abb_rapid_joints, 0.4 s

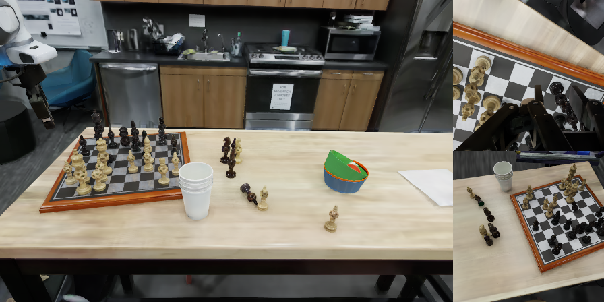R joints -7 -4 25 -126 -5 129 67, 524 150 159, 10 -6 -99, 73 68 3, 35. Camera -66 -458 481, 85 16 -49, 20 -98 3
MoveAbsJ [-7.5,-3.8,25.0,-126.1,-5.1,128.8,67.1], vmax, fine, tool0;
g_MoveTo 35.3;

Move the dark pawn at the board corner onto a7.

MoveAbsJ [-7.6,6.3,24.7,-118.2,-14.8,128.3,79.1], vmax, fine, tool0;
g_MoveTo 35.9;
